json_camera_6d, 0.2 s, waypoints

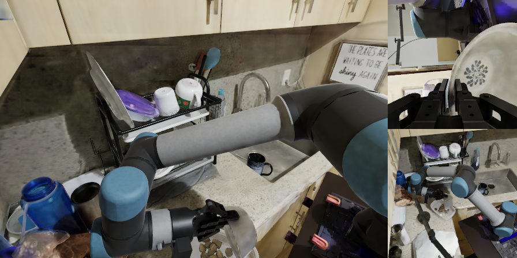R 90 219 463, 94 2 34, -19 86 47, 8. Camera 632, -1 -85 -52
{"arm": {"position": [0.090, 0.219, 0.463], "rotation": [0.281, 0.507, -0.815, -0.189, 0.862, 0.471], "gripper": 0.008}}

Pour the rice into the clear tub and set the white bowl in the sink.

{"arm": {"position": [0.101, 0.210, 0.482], "rotation": [0.221, 0.510, -0.831, -0.296, 0.848, 0.441], "gripper": 0.000}}
